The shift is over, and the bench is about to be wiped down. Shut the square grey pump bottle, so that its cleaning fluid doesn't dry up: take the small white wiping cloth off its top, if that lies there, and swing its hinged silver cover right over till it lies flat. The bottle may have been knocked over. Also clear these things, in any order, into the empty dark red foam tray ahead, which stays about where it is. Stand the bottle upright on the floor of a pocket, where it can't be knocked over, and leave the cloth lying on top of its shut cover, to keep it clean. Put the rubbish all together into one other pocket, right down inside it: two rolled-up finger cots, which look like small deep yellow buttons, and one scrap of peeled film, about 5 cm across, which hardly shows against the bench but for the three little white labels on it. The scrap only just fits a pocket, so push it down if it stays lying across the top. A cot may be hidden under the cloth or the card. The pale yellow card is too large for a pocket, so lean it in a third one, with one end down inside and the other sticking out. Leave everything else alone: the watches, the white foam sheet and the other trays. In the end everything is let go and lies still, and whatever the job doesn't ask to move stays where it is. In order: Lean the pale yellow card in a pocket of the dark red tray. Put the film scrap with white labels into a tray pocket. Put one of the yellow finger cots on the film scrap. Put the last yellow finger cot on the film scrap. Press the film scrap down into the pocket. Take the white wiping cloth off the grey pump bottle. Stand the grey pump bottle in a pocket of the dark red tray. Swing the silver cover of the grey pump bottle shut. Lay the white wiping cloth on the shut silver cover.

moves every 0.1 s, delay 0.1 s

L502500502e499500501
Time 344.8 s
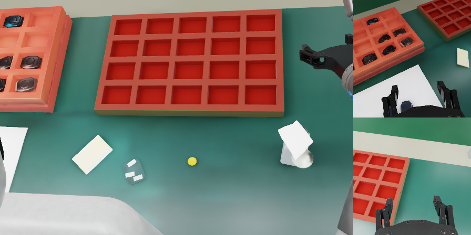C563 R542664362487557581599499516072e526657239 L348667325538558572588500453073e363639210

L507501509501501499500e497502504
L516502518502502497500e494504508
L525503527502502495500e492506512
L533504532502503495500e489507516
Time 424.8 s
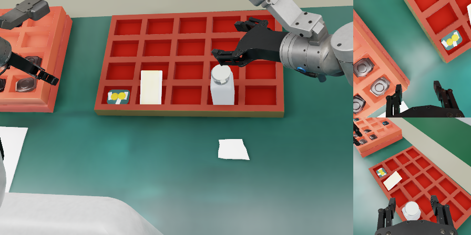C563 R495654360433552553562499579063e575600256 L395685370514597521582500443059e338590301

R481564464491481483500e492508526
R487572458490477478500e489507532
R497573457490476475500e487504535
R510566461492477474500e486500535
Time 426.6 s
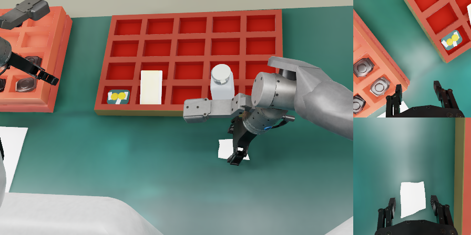C563 R494714332466594502508500600063e564606283 L395685370514597521582500443059e338590301

R500509499
R500508498
R499505499
R499504499
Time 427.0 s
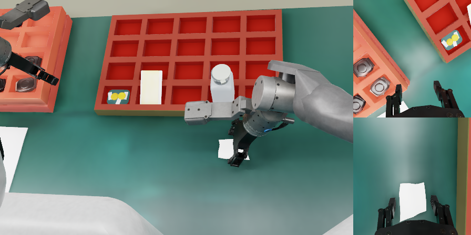C563 R495716332466594502508500600063e563608284 L395685370514597521582500443059e338590301

R499503500501499501476
R500502500501499501476
R501501499500500500484
R502502499500501499493
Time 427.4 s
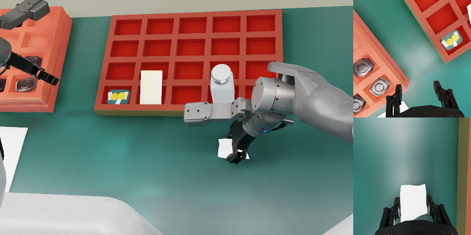C563 R494717332465594503507500600046e563608284 L395685370514597521582500443059e338590301

R502502499500501499493
R502502499500500500494
R502496499500500500504
R502490499
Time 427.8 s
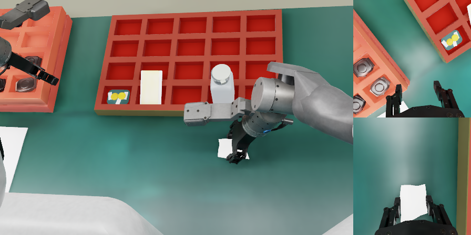C563 R494717332466594503507500600045e563607283 L395685370514597521582500443059e338590301

R500466500
R499446501
R497436505
R498436505
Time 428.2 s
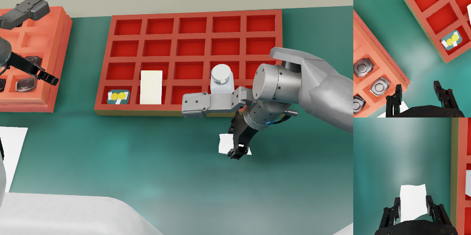C563 R495703331467594501507501600045e567602280 L395685370514597521582500443059e338590301

R498461505
R498486505
hold
hold
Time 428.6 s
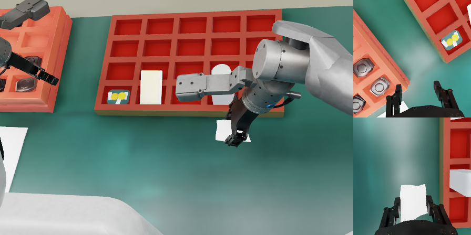C563 R494690332466594503507500600045e569596279 L395685370514597521582500443059e338590301

hold
R499495511500503500500e498499505
R498483538501511499500e491495516
R495468566502519499500e482490529
R490455578502522500500e477486534
R488452570501520501500e476485532
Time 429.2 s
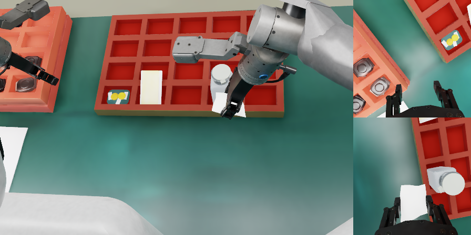C563 R494682348468594508527501596045e565594285 L395685370514597521582500443059e338590301

R490464546501513501500e483488521
R495483521502505500500e492494509
R498496506
hold
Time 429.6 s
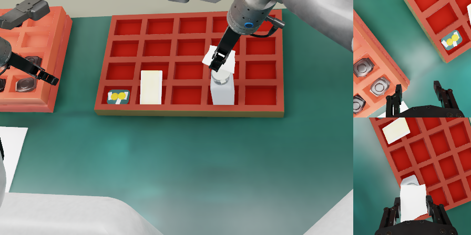C563 R492671364469594514542500591045e560591293 L395685370514597521582500443059e338590301

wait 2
R499515500
R499530499
R499531495
R500521496
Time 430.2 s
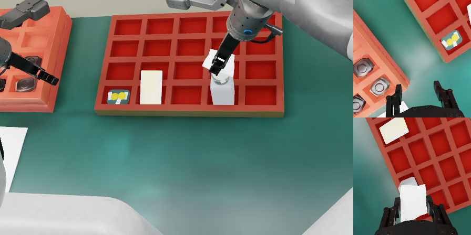C563 R491677364469594515542499591045e559593293 L395685370514597521582500443059e338590301

R500513499
R500510499
R500508498
R500505499
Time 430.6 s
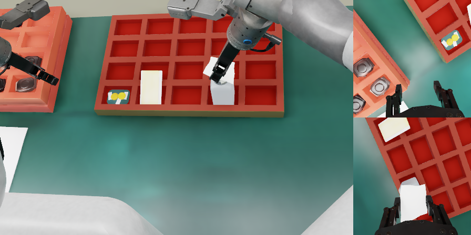C563 R491682364469594515542500591045e558595293 L395685370514597521582500443059e338590301

R500503499
R500503499499500500522
R500503499499500500522
R500502499500500500515
